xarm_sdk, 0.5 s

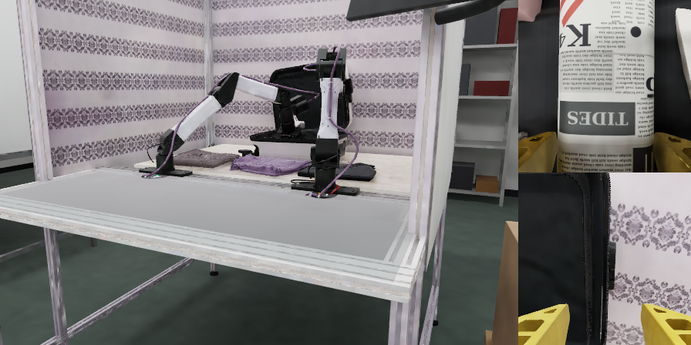R 589 -179 309, 99 11 5, 10 -98 16, 45. L 473 -2 55, 46 2 -89, -7 -100 -6, 60. Camera -1213 -687 312, 88 44 -20, 45 -89 0
right.set_servo_cartesian([588.6, -179.3, 308.5, 73.5, -80.1, 112.8])
right.set_gripper_position(409)
left.set_servo_cartesian([473.2, -1.8, 54.9, -176.1, -27.3, -5.8])
left.set_gripper_position(550)

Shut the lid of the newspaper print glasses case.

right.set_gripper_position(408)
left.set_servo_cartesian([472.5, -4.2, 51.8, -176.7, -26.5, -6.4])
left.set_gripper_position(496)
